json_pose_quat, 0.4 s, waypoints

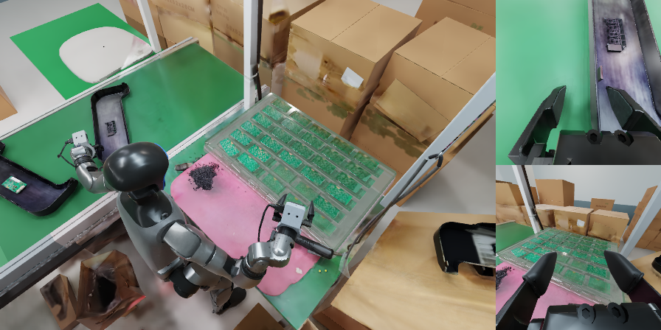R 297 -280 293, 91 40 -10, 41 -91 3, 69. L -15 552 33, 32 60 -73, 91 -40 8, 60. Camera -54 -431 1000, 39 40 -83, 71 -70 0
{"right": {"position": [0.297, -0.280, 0.293], "rotation": [0.127, -0.723, -0.165, -0.659], "gripper": 0.069}, "left": {"position": [-0.015, 0.552, 0.033], "rotation": [0.171, -0.770, -0.521, -0.326], "gripper": 0.060}}

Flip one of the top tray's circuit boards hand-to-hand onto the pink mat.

{"right": {"position": [0.298, -0.271, 0.287], "rotation": [0.203, -0.706, -0.150, -0.661], "gripper": 0.068}, "left": {"position": [0.017, 0.541, 0.078], "rotation": [0.176, -0.760, -0.528, -0.335], "gripper": 0.061}}
